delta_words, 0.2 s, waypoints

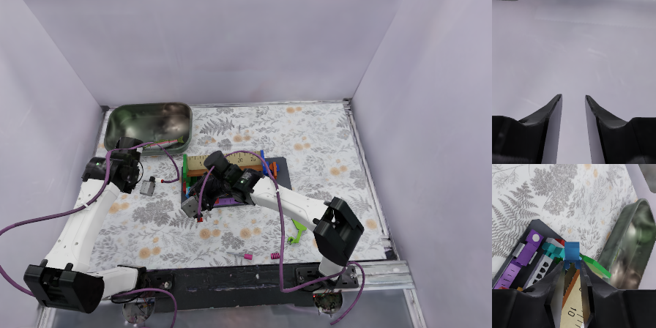R -163 788 331, -82 57 -7, -51 -66 55, 19. L -427 714 355, -56 76 33, -20 25 -95, 26. Camera 966, 1 88 48, 100 -1 0

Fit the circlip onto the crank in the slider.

R right 11 up 36 tipaway 7 ccw 10 tipleft 15 close 19 L right 42 up 3 away 6 tipnear 1 cw 7 close 1
